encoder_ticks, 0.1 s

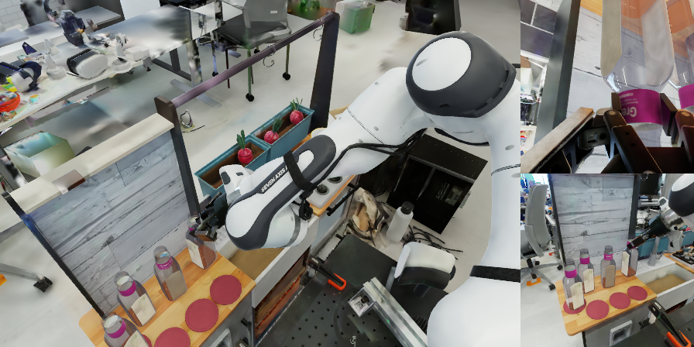R joints -56 57 47 -131 -8 199 -59, 629 20 195, 58 39 -71, -55 83 1, 39. Camera 153 295 919, 48 -52 -71, -74 -68 0
1415,2699,2584,557,1961,4315,1377,39

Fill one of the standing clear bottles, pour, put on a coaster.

1418,2708,2583,565,1959,4317,1375,0
